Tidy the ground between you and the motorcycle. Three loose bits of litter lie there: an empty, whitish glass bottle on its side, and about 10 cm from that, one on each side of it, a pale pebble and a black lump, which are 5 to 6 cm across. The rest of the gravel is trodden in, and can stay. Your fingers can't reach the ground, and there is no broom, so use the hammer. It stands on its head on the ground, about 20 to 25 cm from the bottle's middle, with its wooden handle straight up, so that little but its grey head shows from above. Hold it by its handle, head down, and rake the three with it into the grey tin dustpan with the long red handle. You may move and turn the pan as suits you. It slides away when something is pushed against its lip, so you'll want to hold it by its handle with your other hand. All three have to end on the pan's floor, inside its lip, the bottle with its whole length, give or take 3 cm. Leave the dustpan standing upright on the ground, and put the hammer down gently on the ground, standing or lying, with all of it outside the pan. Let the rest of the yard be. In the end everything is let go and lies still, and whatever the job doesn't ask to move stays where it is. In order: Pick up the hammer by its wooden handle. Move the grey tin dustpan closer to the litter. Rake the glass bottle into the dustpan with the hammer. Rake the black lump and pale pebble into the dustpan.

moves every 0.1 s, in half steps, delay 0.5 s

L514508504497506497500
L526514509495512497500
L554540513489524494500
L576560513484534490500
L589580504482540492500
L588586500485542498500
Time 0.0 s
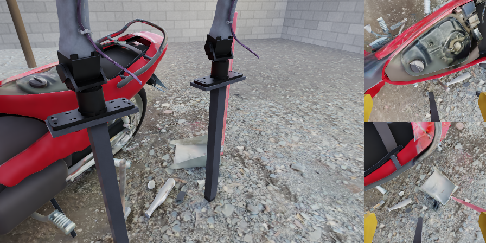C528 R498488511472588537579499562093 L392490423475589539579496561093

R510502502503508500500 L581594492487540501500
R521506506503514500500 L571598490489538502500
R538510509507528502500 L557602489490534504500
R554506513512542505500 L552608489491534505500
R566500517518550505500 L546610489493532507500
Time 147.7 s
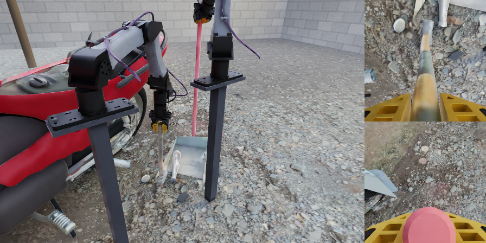C528 R522521563476569569595503530023 L473635473501600496600498492022

L504494507
hold
L502506496
L500508494
L502506496
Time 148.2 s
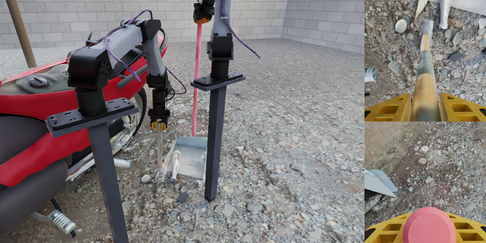C528 R522521563476569569595503530023 L473632475502600498600498494022

L502506496
L502506496
L499506496
L499506496
L499506496
L499506496
L500518503
L502530509
L505542517
L504556520500498500490
L515562511499494499490
L524560497496490501490
L536550484493484501490
L553540475491482502490
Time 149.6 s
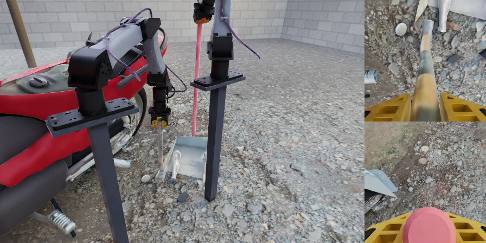C528 R522521563476569569595503530023 L474631477502600499600498494022

L563532468491480502490
L567528470490478501490
L563528474492476499490
L561532478493474495490
L565532480495474491490
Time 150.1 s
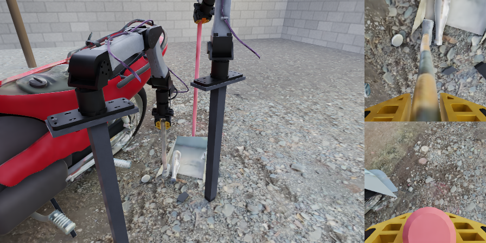C528 R522521563476569569595503530023 L478636483503600502600497501022

L569532482495474486490
L575532485497472481490
L582532487497472476490
L589532488499472472490
L596532487501472467490
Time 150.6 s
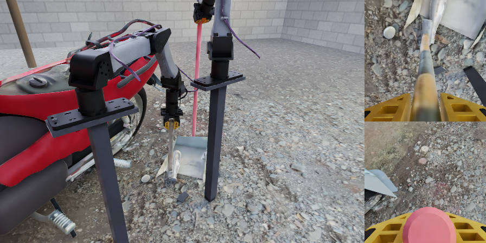C528 R522521563476569569595503530023 L487635482498600501599502515022

L600534492504474465490
L601534496504474462490
L603534499505476458490
L605536504508476458490
L600536505511478458490
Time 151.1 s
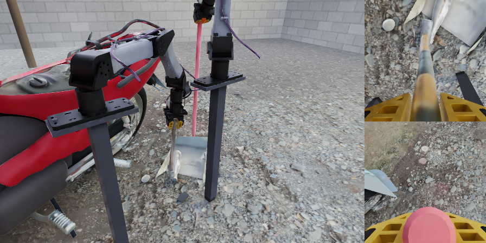C528 R522521563476569569595503530023 L491635481496600501595503532022

L596538509512482460490
L591538510512488460490
L586538512512494460490
L583538512512500460490
L581538513514504461490
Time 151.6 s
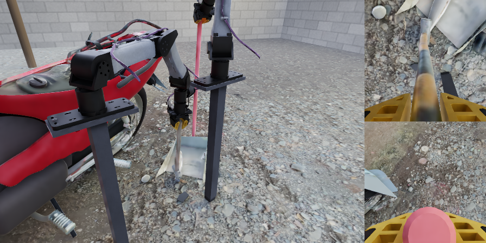C528 R522521563476569569595503530023 L497634480499600502588499547022

L580536512512504462490
L579536513512506462490
L577536515514506464490
L567534518515506465490
L554532525515504468490
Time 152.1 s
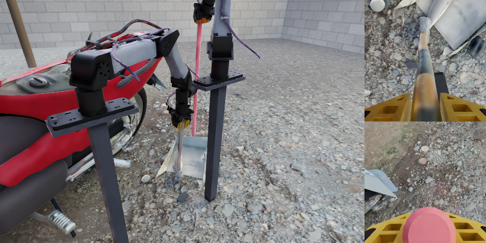C528 R522521563476569569595503530023 L498634480500600503584498554022

L549532529515504468490
L548530530515504468490
L548530530516504470490
L546530531516504470490
L546530531516504470490
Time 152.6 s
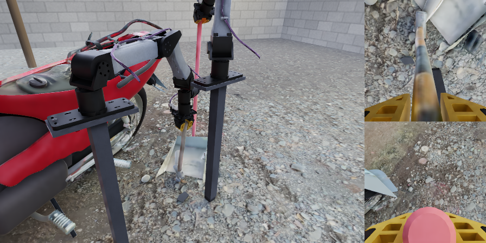C528 R522521563476569569595503530023 L502635478503600502584496554023

L546530531516504470490
L546530531516504470490
L546530531516504470490
L546530531516504470490
L546528531516504470490
L500500500500500500490
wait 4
L497486500500506500490
L493470498501512501490
L485456495501522501490
L476442494501530504490
L455440497504540507490
L435440502505546512490
L418442501506550513490
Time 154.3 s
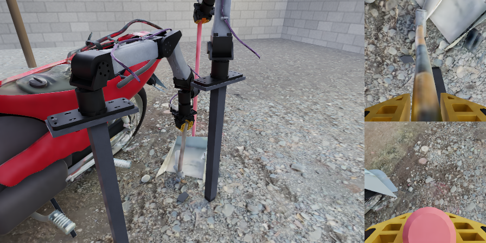C528 R522521563476569569595503530023 L503635477504600501585496553023

L406442503506552516490
L397444501506552519490
L392446502507552523490
L407458510503542527490
L421468522501532531490
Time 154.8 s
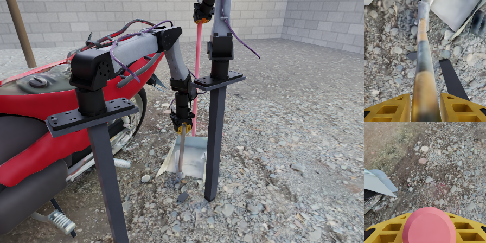C528 R522521563476569569595503530023 L499636470508600500594493532022

L429466525499520533490
L433466527501510531490
L436466524501504528490
L437468526503500527490
L440468526503498527490
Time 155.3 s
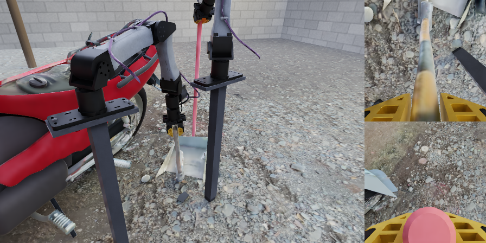C528 R522521563476569569595503530023 L492636467511599499599489504022

L440468526503498527490
L443468523503498527490
L451470520503498524490
L462474515504500523490
L471476512504500520490
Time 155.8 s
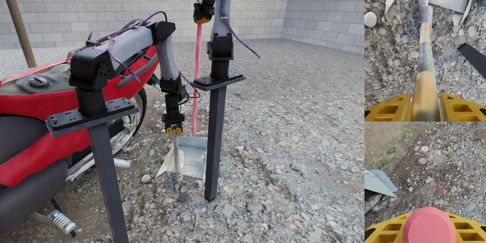C528 R522521563476569569595503530023 L490636467509600498600491498022

L478476511505500517490
L488476513505500512490
L499478517505500503490
L510478520507500499490
L514480522507500496490
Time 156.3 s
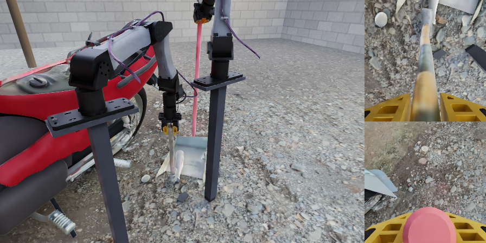C528 R522521563476569569595503530023 L485635468502600497600498499022

L514484519507500496490
L512490513504500496490
L508500506
L504508499
L502510493
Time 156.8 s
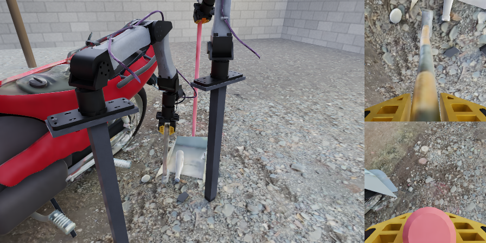C528 R522521563476569569595503530023 L482633468496600497600504499022

L500510494
L500510494
L500510494
L499510496
L498510494
